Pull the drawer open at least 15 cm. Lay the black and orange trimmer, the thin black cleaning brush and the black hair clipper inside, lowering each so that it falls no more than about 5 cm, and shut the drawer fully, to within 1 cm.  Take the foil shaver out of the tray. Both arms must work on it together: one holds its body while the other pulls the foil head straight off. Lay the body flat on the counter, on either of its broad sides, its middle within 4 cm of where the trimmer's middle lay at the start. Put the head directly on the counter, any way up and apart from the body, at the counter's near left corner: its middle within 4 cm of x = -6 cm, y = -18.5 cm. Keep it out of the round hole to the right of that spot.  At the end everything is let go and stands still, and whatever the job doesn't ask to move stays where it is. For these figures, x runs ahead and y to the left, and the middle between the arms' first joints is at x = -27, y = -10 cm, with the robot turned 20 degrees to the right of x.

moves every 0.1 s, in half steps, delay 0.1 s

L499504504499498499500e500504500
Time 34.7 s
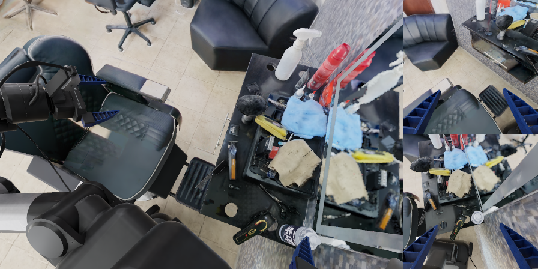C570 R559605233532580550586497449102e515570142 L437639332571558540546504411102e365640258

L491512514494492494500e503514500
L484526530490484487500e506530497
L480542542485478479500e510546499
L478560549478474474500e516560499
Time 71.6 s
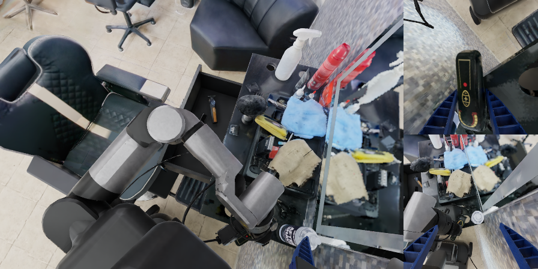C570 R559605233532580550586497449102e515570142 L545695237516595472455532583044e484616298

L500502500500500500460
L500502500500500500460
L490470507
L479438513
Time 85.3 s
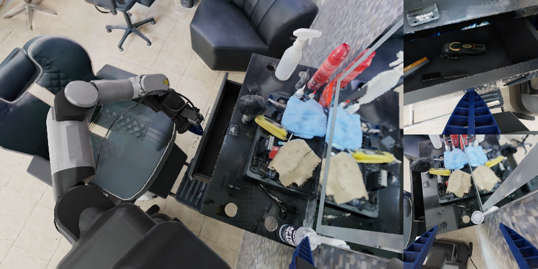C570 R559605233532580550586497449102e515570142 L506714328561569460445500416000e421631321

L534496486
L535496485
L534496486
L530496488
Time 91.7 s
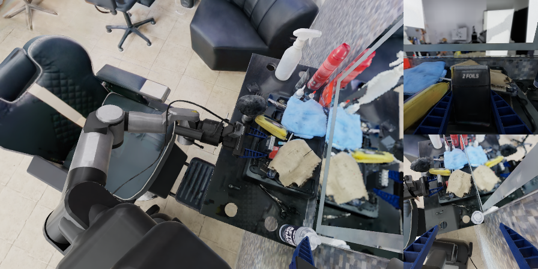C570 R559605233532580550586497449102e515570142 L560672304595497469469500405055e432653317

L478442486513530516490
L470464490517532520490
L473460490518532519490
L473460490515532519490
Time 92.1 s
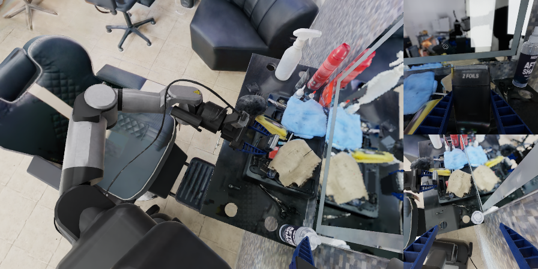C570 R559605233532580550586497449102e515570142 L554662301585512449448501414055e435633321

L475462491515532519490
L473462493515532519490
L475460488515532519490
L487474493510518510490
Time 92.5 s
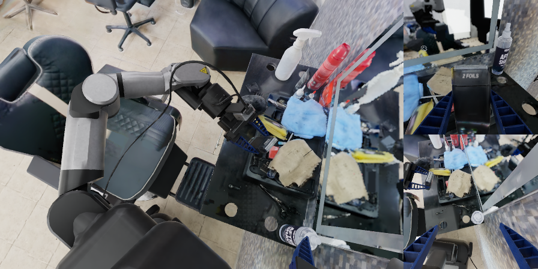C570 R559605233532580550586497449102e515570142 L548656298568529432430499429055e440621321

L501488499504504501490
hold
hold
hold
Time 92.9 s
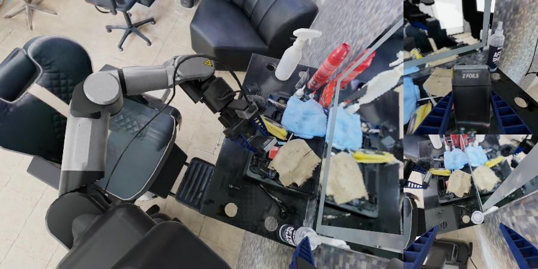C570 R559605233532580550586497449102e516569143 L548654298566531432428500430055e443618320

hold
R499502507e500496506
R494504525500500506500e501488518
R490510549501500513500e502474537
R487518572504500518500e504466555
R485526590504502521500e508460571
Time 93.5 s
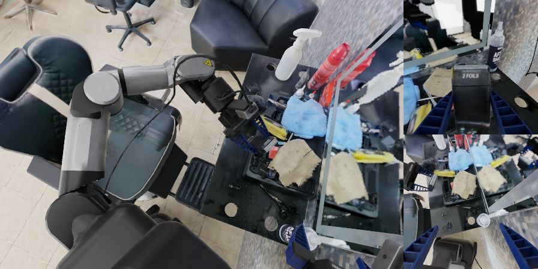C570 R557606243526581552586505450102e516565150 L548654298566531432428500430055e443618320

R488536605504504524500e515458586
R489546614504506527500e522462599
R492556617504510530500e527468608
R495566617503512531500e534476612
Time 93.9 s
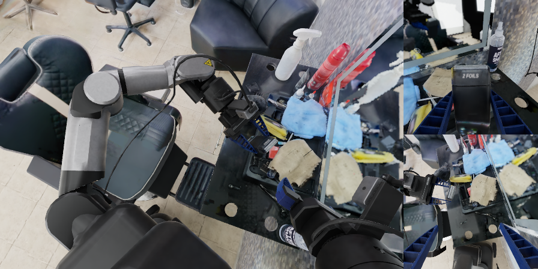C570 R553614266512582556581525447102e520559167 L548654298566531432428500430055e443618320

R499574610503514531500e539486611
R502578599501516530500e540496604
R505576585500514525500e539504591
R505568568501514521500e535508575
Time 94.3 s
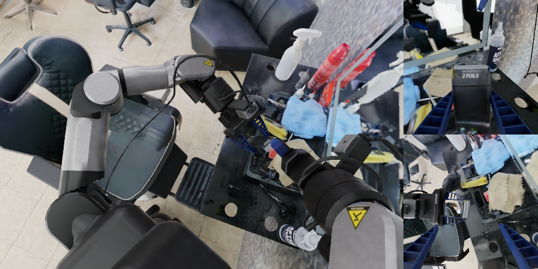C570 R553627287501582558568542440102e527557186 L548654298566531432428500430055e443618320

R505556548500512517500e526510555
R503536528498506510500e515508535
R503516511e507504516
R500504503
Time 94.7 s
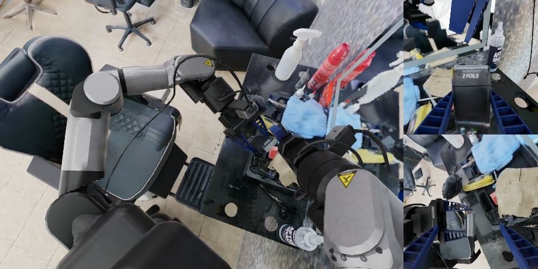C570 R554635293497582558561547437102e531558195 L548654298566531432428500430055e443618320

hold
hold
hold
R496512504500500500460
R493522507500500500460
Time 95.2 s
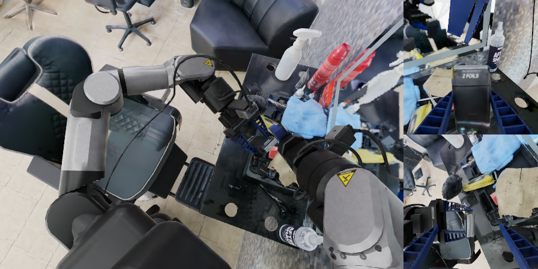C570 R554635294498581558562547437089e531558195 L548654298566531432428500430055e443618320

R490530507500500500460
R490530507500500500475e525506500
R489530506499500501487e528506500
R486526508
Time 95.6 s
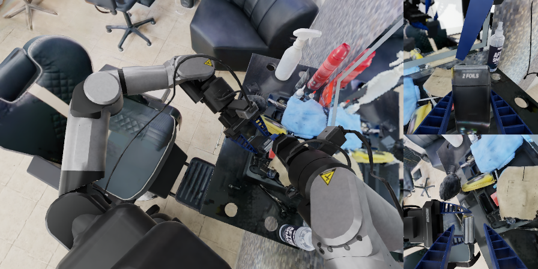C570 R552641296498581558561547437045e533559197 L548654298566531432428500430055e443618320

R489528508
R493522504
R493516501e518504499
R496506501500500500460e517504494
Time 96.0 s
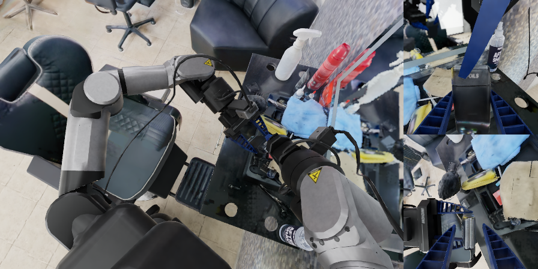C570 R551645297498582558561547436045e536560198 L548654298566531432428500430055e443618320

R496502501501500501460
R500500500500500500470
R500500497500500500481
R500500497500500500481
